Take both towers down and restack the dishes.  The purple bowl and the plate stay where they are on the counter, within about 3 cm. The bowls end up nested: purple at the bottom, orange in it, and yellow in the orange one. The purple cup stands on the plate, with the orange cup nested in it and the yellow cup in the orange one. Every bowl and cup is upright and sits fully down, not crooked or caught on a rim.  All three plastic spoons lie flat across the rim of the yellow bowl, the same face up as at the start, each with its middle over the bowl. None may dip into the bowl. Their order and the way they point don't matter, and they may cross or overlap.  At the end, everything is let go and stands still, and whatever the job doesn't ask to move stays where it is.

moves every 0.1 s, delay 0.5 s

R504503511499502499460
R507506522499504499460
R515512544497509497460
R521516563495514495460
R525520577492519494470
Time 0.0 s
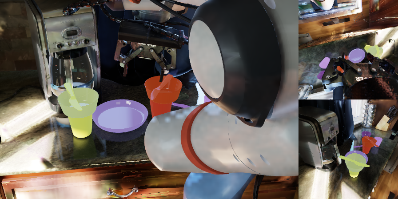C529 R496601452488599511401487510087e536526329

R525523585490522493481
R523524588489521494491
R521524588490519495500
R516520576493514496500
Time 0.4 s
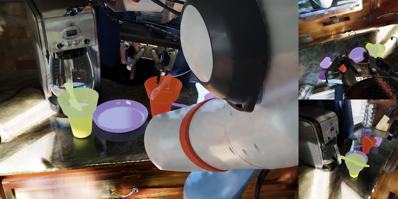C529 R498603457489599511402488514059e534522334

R513516563495509497500
R506509541497505498500
R502501524499503498500
R500496512
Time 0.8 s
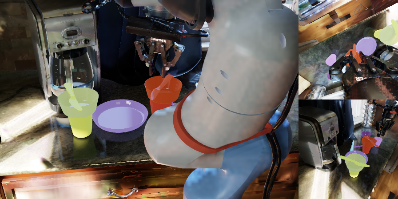C529 R507609478497600505406495534034e527512358

R501494506
R502494503
R503495502
R503496501
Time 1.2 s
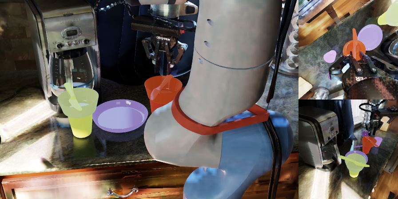C529 R511615494498600499409499542034e526509381

R502497499
R502498498
R501499498
R501499498
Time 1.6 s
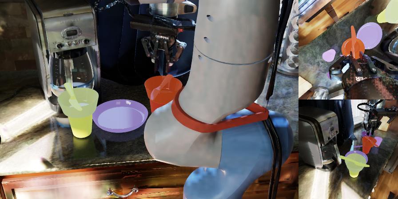C529 R510615496499600500410499543034e526510384

hold
hold
hold
hold
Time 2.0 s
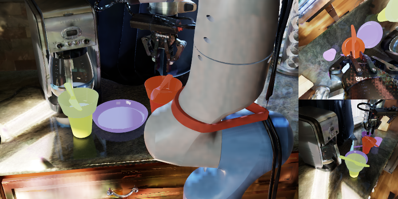C529 R511614497500600500410500544034e526510384

R498505494
R497510488500501500500
R497518486
R498524485
R498525490
R499524495503501501500
R498521498503501501500
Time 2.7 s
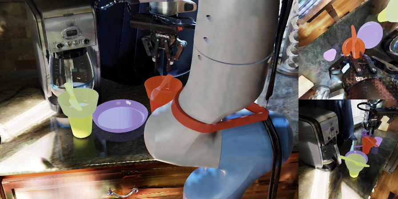C529 R511614496500600499410501544034e526510384

R498520500503501501500
R498520502
R497520503
R498517503
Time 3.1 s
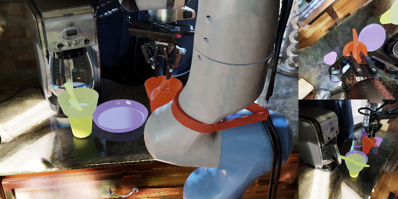C529 R511620492501600497410502544034e526510383

R498513503
R498510504
R498508504
R498508504
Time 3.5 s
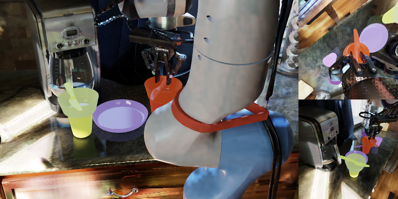C529 R511623491501600498411502545034e526510384

R498507502
R498505501
R498503500
R498500500
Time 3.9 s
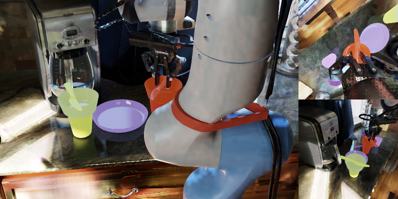C529 R511625491501600498411501545034e526510385

hold
hold
hold
hold
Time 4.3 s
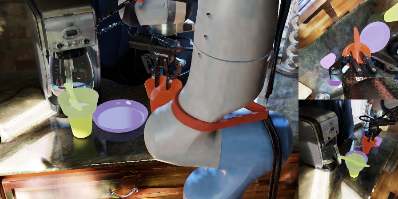C529 R511627492500600500411500545034e526510385

hold
hold
R501499500500500501466
R501499500500500501466
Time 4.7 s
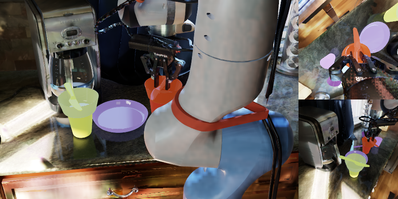C529 R510628492500600500411500545034e526510385

R501499500500500501468
R500499500500500501479
R499499500500499500483
R499499500500499500483
R499499500500499500483
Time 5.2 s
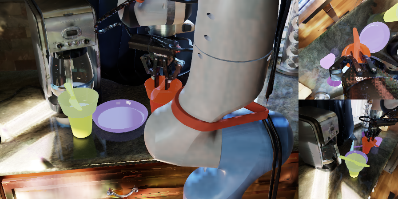C529 R510628492500600500411500545026e526510385

hold
hold
hold
hold
R500488500
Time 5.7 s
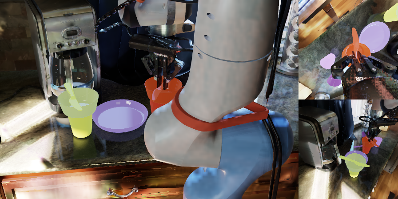C529 R510628492500600500411500545017e526510385

R500478500
R494472497499497500490
R487469493499495500490
R473474489498490501490
R462480485498486501490
R450488482498480500490
R442494480498475499490
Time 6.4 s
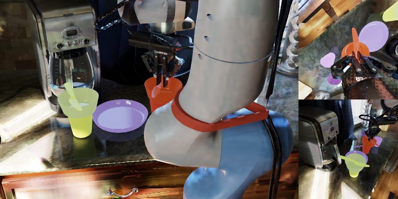C529 R510625493500600501411500545017e526510384

R436499478497470499490
R434501478497467499490
R433502479497466499490
R432503481497466499490
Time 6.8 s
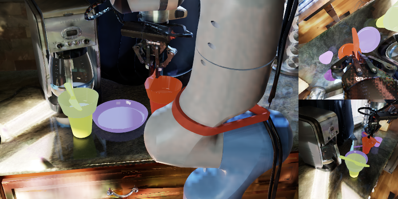C529 R502617491500600502407499536017e525509380

R432505482497469500490
R432506484496472499490
R443506488496480499490
R453506492497487499490
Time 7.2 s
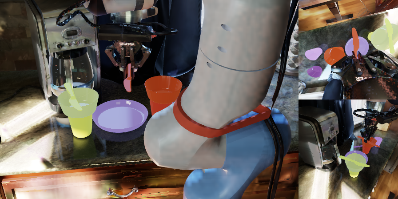C529 R482616485500600503400500507017e524509378

R473505498497493499490
R488504502497496498490
R497504504498498498490
R500503503498498497490
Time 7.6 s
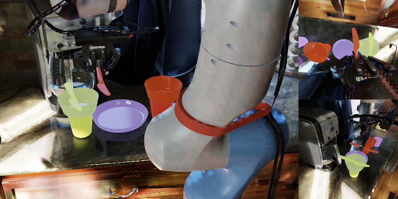C529 R462616478500600503403500476017e522510380

R501503503498498497490
R502503502498499497490
R501503502
R500503502
